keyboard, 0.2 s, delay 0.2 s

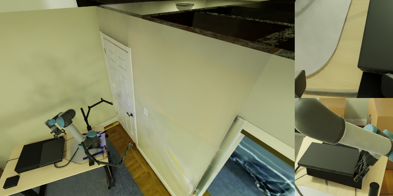R -1191 1672 1203, 58 76 -30, -74 34 -57, 85. Camera 1686, 0 63 78, 100 0 0

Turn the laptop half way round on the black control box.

> d8 f1 s7 e1
